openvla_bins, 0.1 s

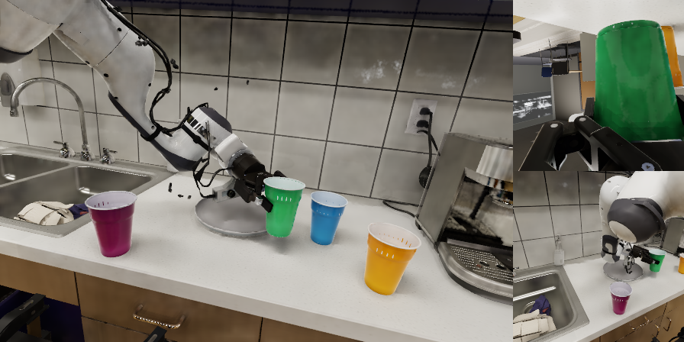R 61 74 561, 59 55 -59, 77 -14 63, 76. Camera 476, 9 -95 -29

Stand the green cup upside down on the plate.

127 124 139 128 121 125 225
